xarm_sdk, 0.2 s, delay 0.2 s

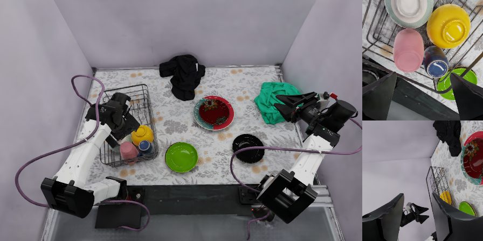R 284 -335 308, 88 45 -17, -13 -13 -98, 42. L 204 266 191, 31 20 -93, 69 -72 8, 80. Camera -181 17 960, 51 2 -86, 0 -100 -3
right.set_servo_cartesian([284.4, -334.8, 307.7, -99.9, -3.0, -62.3])
right.set_gripper_position(395)
left.set_servo_cartesian([204.3, 266.0, 190.8, 175.2, -21.4, 45.7])
left.set_gripper_position(758)

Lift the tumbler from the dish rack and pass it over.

right.set_servo_cartesian([284.3, -334.8, 307.8, -99.9, -3.2, -62.2])
right.set_gripper_position(398)
left.set_servo_cartesian([185.6, 277.1, 173.2, 180.5, -18.1, 47.5])
left.set_gripper_position(759)
